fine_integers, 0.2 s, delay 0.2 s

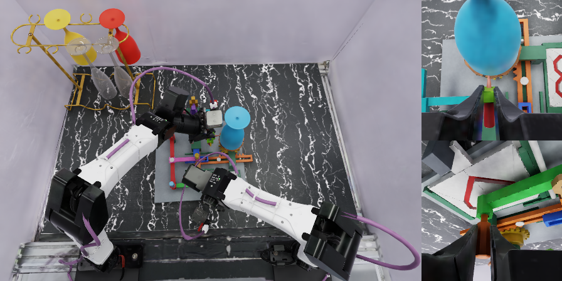R 219 -61 77, 13 -7 -99, 51 86 1, 15. L 372 -28 147, 6 -85 -52, -100 -3 -6, 12. Camera 73 -3 839, 37 -2 -93, -2 -100 1
21937,-6077,7739,7895,28972,-463,1482,37236,-2786,14665,16171,-16209,9756,1210

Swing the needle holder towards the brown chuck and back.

21924,-6089,7730,7893,28975,-467,0,37340,-3157,14638,16042,-16300,9861,788
